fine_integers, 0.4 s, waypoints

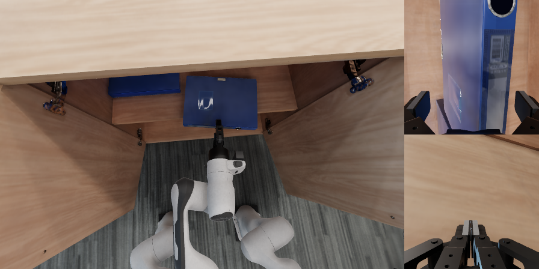R 270 -572 555, 63 77 -11, 12 -24 -96, 1. L 495 -49 530, 93 -9 -37, -36 3 -93, 85. Camera 338 31 1148, 21 -2 -98, -7 -100 1
27020,-57182,55512,-16871,3814,-6973,114,49549,-4862,53031,-14291,15562,-10688,8471

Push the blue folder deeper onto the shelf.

27030,-57173,55513,-16871,3811,-6971,1,57365,-7120,54040,-14250,15783,-10610,8483
